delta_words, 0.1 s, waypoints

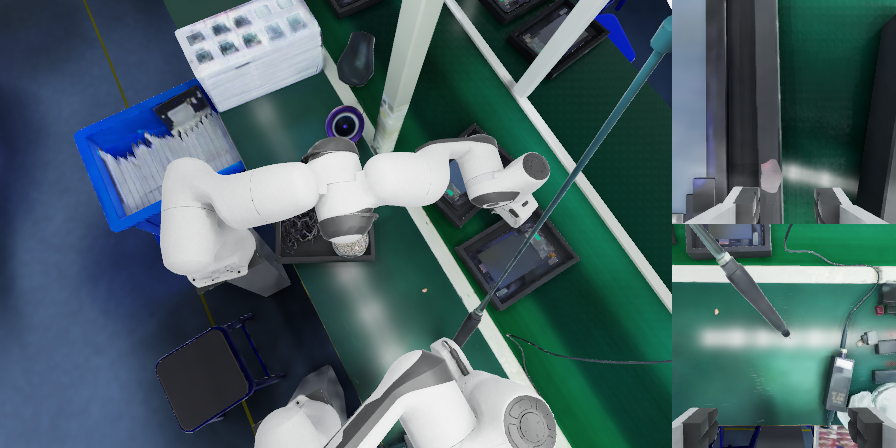R 243 764 -119, 2 100 0, 47 -1 -88, 78. L 463 1028 351, 2 100 2, 64 0 -77, 32. Camera 1072, 0 96 27, 100 0 0

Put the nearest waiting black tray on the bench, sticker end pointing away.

R right 0 L left 10 up 8 away 3 tipnear 1 ccw 1 tipleft 2 open 2
